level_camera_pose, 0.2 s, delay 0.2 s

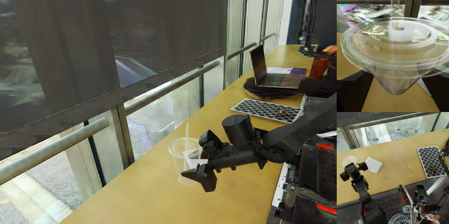R 25 400 486, -87 39 30, 32 -1 95, 75. Camera 473, -4 41 91, 100 9 0
R506600371413539530532499595075

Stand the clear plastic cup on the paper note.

R518600391418539542545499589072
